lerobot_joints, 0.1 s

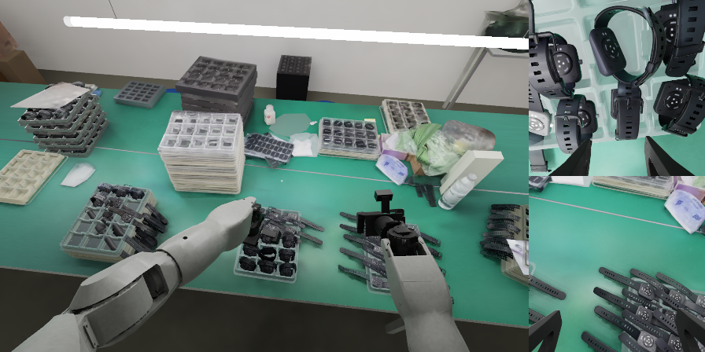R joints 6 -8 -1 97 -1 -40 1, 589 -291 267, 77 -7 -63, 1 -99 12, 90. L joints 39 21 -70 -54 -32 15 61, 580 107 91, 0 0 -100, -95 31 0, 42. Torso joints -30. Base. Camera 158 59 1001, 63 0 -78, 0 -100 0
{"right_j1.pos": 6.4, "right_j2.pos": -7.9, "right_j3.pos": -1.1, "right_j4.pos": 97.3, "right_j5.pos": -0.7, "right_j6.pos": -40.4, "right_j7.pos": 0.7, "right_grip.pos": 100, "left_j1.pos": 38.6, "left_j2.pos": 20.7, "left_j3.pos": -70.1, "left_j4.pos": -54.1, "left_j5.pos": -32.1, "left_j6.pos": 15.2, "left_j7.pos": 61.0, "left_grip.pos": 47, "t1.pos": -30.0, "forward.pos": 0.0, "left.pos": 0.0, "turn_left.pos": 0.0}

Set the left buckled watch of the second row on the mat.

{"right_j1.pos": 6.4, "right_j2.pos": -7.9, "right_j3.pos": -1.1, "right_j4.pos": 97.3, "right_j5.pos": -0.7, "right_j6.pos": -40.4, "right_j7.pos": 0.7, "right_grip.pos": 99, "left_j1.pos": 38.6, "left_j2.pos": 20.5, "left_j3.pos": -70.1, "left_j4.pos": -53.5, "left_j5.pos": -32.2, "left_j6.pos": 14.4, "left_j7.pos": 60.4, "left_grip.pos": 49, "t1.pos": -30.0, "forward.pos": 0.0, "left.pos": 0.1, "turn_left.pos": 0.0}
